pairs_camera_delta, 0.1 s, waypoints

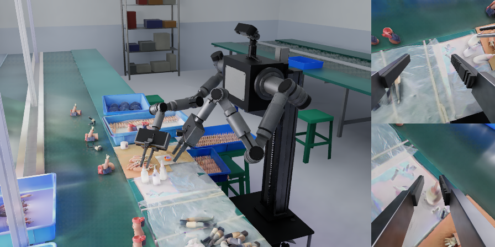R -194 196 1718, -26 90 -35, -94 -15 30, 24. L -43 132 1506, -54 80 25, -9 -35 93, 62. Camera 869, 0 -94 -34

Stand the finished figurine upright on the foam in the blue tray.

R: position x=+0 y=-1 z=+0 rotation rx=-0.4 ry=-0.2 rz=-0.5 grip=-1 | L: position x=+0 y=-1 z=+0 rotation rx=-0.2 ry=+0.5 rz=-0.1 grip=-1
